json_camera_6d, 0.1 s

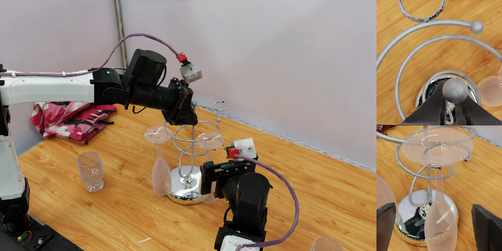R 71 96 847, -28 -64 71, 96 -16 24, 68. L 16 -20 928, 85 16 51, 33 59 -73, 6. Camera 820, 0 -78 -62
{"right": {"position": [0.071, 0.096, 0.847], "rotation": [0.042, -0.748, -0.662, 0.958, -0.158, 0.239], "gripper": 0.068}, "left": {"position": [0.016, -0.020, 0.928], "rotation": [0.416, -0.789, -0.452, 0.329, 0.594, -0.734], "gripper": 0.006}}

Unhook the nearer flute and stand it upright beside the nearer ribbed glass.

{"right": {"position": [0.069, 0.093, 0.891], "rotation": [-0.002, -0.776, -0.630, 0.972, -0.150, 0.182], "gripper": 0.056}, "left": {"position": [0.016, -0.020, 0.927], "rotation": [0.416, -0.789, -0.452, 0.328, 0.594, -0.735], "gripper": 0.000}}
